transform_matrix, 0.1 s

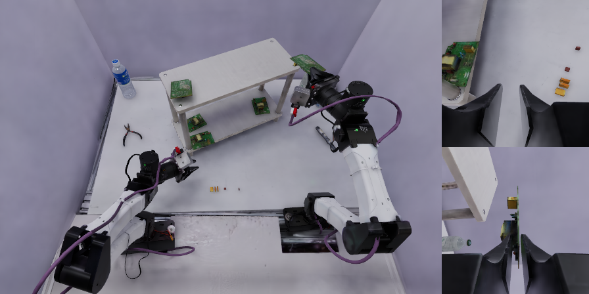R 337 -273 417, 91 42 -4, 10 -12 99, 9. L 206 113 121, 40 -88 -26, -92 -36 -16, 20. Camera -204 70 941, 50 -7 -86, -10 -99 1
right matrix: -0.410 0.095 0.907 0.337 0.900 -0.122 0.419 -0.273 0.151 0.988 -0.036 0.417; gripper: 0.009
left matrix: -0.048 -0.917 0.396 0.206 -0.301 -0.365 -0.881 0.113 0.952 -0.162 -0.259 0.121; gripper: 0.020

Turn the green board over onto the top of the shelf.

right matrix: -0.305 -0.054 0.951 0.410 0.952 0.004 0.306 -0.258 -0.020 0.999 0.050 0.409; gripper: 0.000
left matrix: 0.120 -0.932 0.342 0.196 -0.277 -0.363 -0.890 0.117 0.953 0.012 -0.302 0.092; gripper: 0.018
